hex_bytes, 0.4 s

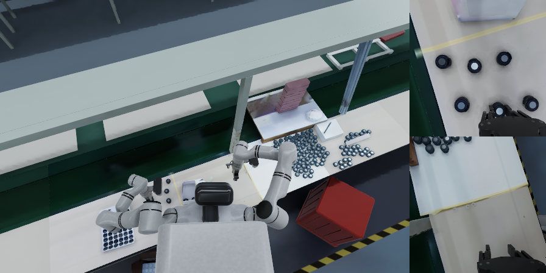R 144 1272 488, -1 100 0, 10 0 -100, 42. L -359 1392 381, 0 100 0, 7 0 -100, 29. Camera 1409, -2 86 51, 100 2 0

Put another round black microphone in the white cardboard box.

8008008008008008005369157E76407F57F77C69FE
